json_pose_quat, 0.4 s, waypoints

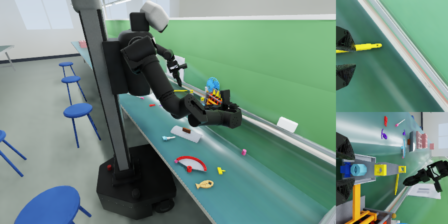R 423 -108 133, -12 95 -30, 99 13 0, 32. L 450 467 71, 44 8 -90, -33 -91 -24, 20. Camera -78 -940 647, 23 83 -51, 96 -27 0
{"right": {"position": [0.423, -0.108, 0.133], "rotation": [0.443, -0.531, -0.607, -0.391], "gripper": 0.032}, "left": {"position": [0.450, 0.467, 0.071], "rotation": [0.082, -0.955, 0.190, -0.212], "gripper": 0.020}}

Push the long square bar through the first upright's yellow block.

{"left": {"position": [0.362, 0.528, 0.036], "rotation": [0.005, -0.996, 0.093, 0.004]}}
